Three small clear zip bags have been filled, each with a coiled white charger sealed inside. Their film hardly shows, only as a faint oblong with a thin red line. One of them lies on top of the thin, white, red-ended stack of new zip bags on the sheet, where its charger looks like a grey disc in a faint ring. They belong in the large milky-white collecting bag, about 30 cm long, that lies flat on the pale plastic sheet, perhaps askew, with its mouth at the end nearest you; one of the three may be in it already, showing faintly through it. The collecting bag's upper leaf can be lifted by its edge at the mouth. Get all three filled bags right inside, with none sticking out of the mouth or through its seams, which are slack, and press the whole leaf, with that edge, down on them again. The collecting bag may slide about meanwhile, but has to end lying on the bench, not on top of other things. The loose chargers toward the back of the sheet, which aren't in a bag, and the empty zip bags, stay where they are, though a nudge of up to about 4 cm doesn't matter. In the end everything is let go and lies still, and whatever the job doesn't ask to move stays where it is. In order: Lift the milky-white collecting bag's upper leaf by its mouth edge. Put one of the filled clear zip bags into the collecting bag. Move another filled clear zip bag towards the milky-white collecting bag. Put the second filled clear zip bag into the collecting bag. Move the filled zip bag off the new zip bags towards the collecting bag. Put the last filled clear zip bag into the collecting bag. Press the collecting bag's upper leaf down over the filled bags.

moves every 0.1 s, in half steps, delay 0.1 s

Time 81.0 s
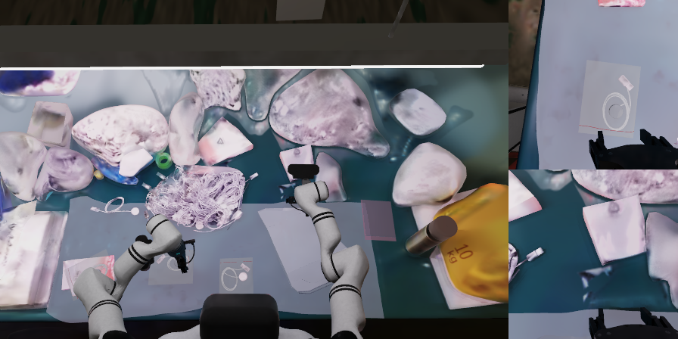C564 R539814372500596529600500500063e552731296 L440806319499600501481499598064e404737284

R503508475
R502504471
R504506469
R505504464
R503504458e529520473
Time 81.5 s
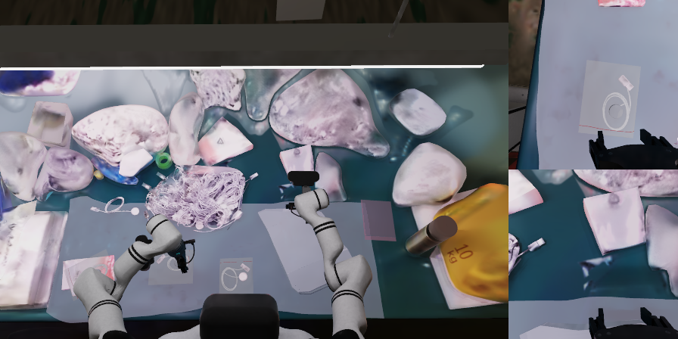C564 R539815366500595530600500500063e555737291 L440806319499600501481499598064e404737284

R503504456e531518473
R508502460
R509504476
R506504478
R501502477
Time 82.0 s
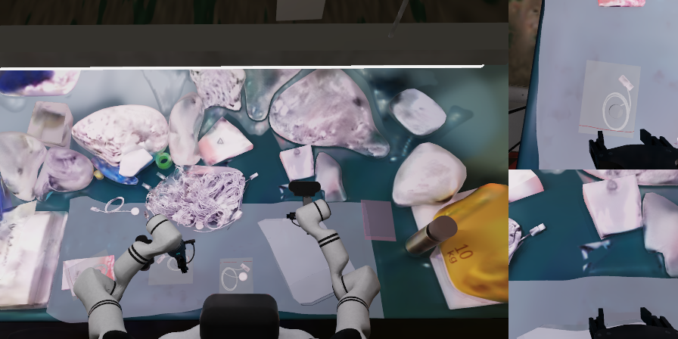C564 R539815358500596529600500500063e560741286 L440806319499600501481499598064e404737284

R503504475
R505502483e519500492
R503502485e520496496
R506500489
R505500487
